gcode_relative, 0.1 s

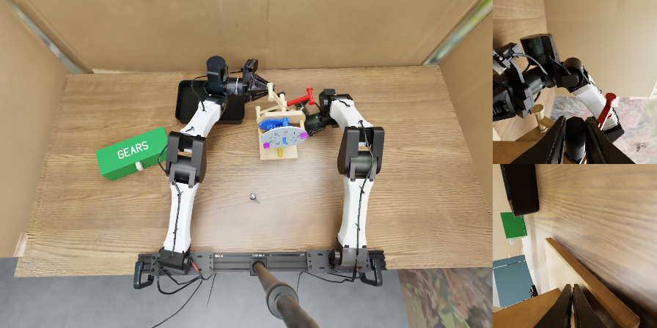R 470 -110 23, -4 87 -49, 3 -49 -87, 0. L 537 -43 192, -10 -100 0, -1 0 100, 17. Camera 33 34 893, 33 1 -94, -1 -100 -1

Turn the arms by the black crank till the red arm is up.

T1 G91 G1 X0.0 Y0.0 Z0.0 A0.0 B0.0 C0.0 S0.4
T2 G91 G1 X-0.2 Y-1.0 Z1.3 A-0.2 B-1.4 C0.2 S12.2
